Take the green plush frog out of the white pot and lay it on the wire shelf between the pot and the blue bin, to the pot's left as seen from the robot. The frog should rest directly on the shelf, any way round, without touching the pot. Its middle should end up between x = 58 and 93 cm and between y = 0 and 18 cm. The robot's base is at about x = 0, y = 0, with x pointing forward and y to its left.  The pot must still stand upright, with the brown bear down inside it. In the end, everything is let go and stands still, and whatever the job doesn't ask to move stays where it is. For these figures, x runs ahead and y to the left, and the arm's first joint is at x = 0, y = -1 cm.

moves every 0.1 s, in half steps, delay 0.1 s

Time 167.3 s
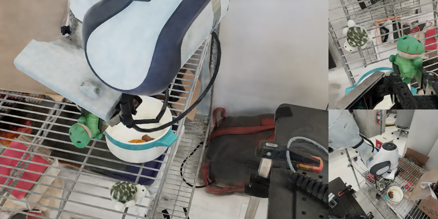C544 R469622367481598509414479547029e561485323

R441520442
R439528441
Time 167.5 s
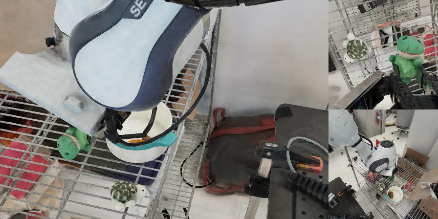C544 R465622361482598509414479547029e560486320

R439536441
R444538446
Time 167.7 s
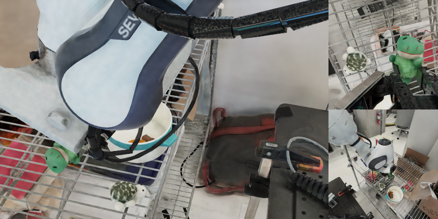C544 R461624356482598509414479547029e558488318

R444552449
R447564452
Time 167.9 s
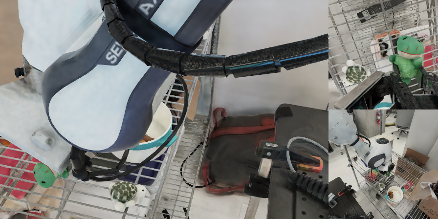C544 R458626351482598509414479547029e555490316

R452568460
R457576470
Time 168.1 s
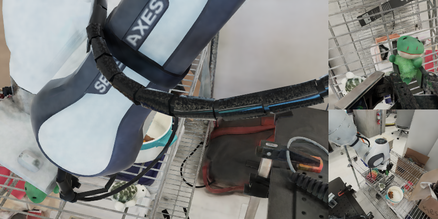C544 R455630347482598509414480547028e553493314

R462580478
R468572488
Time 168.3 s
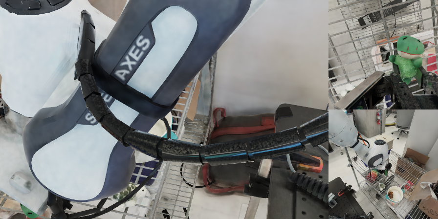C544 R453635344483598510414481547028e550497313

R472564493
R474548496
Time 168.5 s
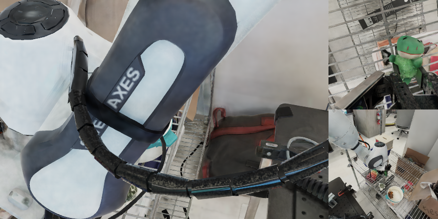C544 R453640343484598510414481547028e547501312

R477534496
R479522497
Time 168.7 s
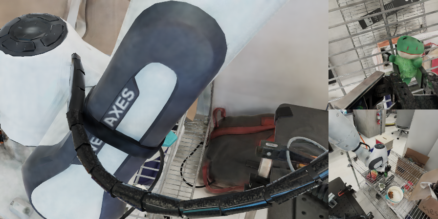C544 R452643344484598511413481546028e546504312

R480514495497502505490
R482510494497502505533
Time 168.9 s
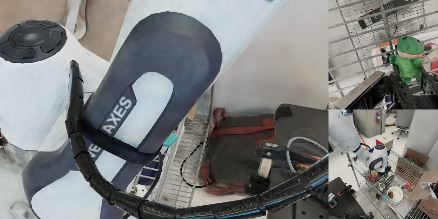C544 R452645344484598511413481546028e545505312

R484510495497502505533
R487510495497502505533
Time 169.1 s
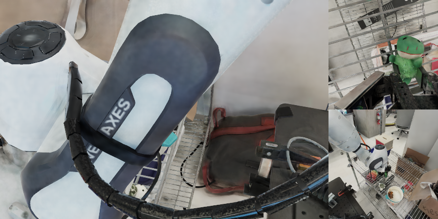C544 R451645344484598511414481546033e545505312

R487510495497502505524
R496492491497502505516
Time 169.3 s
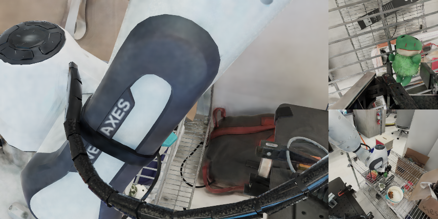C544 R451645344484598511414481546050e545505312

R506476490497500505507
R513440487
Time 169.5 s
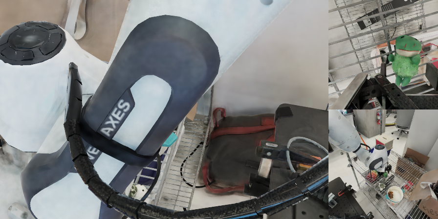C544 R451645344484598511414480546061e545505312

R520404486
R518390485
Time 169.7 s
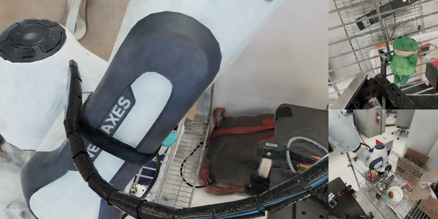C544 R450643343482598511414479547061e546504312

R519392488
R519418491
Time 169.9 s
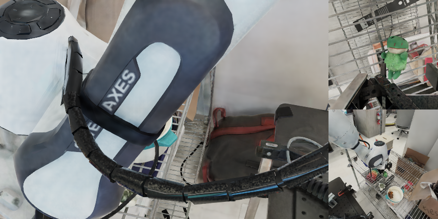C544 R449635343481598511414478547061e548500312

R519444495
R520470498
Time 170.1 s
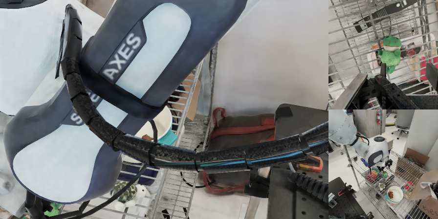C544 R449629342480598510415478547061e551496311

R522486499
R522494499
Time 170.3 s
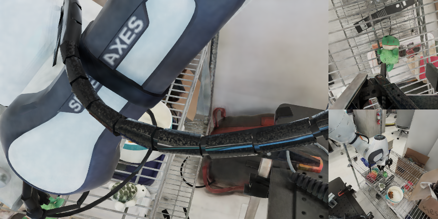C544 R449627342480598510415478547061e552495311

R520494498
R520492498
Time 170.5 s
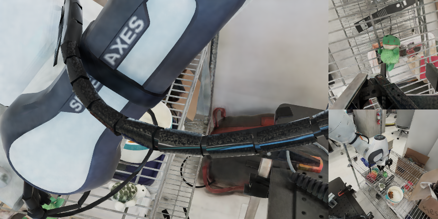C544 R449627342481598510415478547061e552494311

R517492498
R515490497
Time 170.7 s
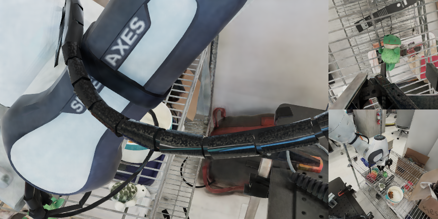C544 R450627342481598510414479547061e552494311

R513490498
R508492498
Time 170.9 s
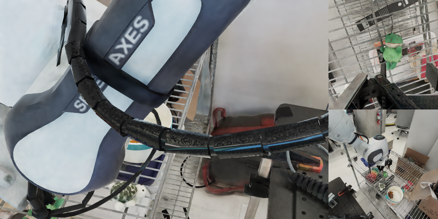C544 R451627342482598510414479547061e552494311

R504496500
hold
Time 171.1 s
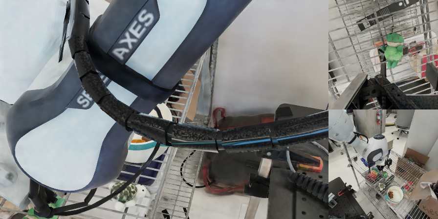C544 R451626342482598510414479547061e553493311

hold
R497504501
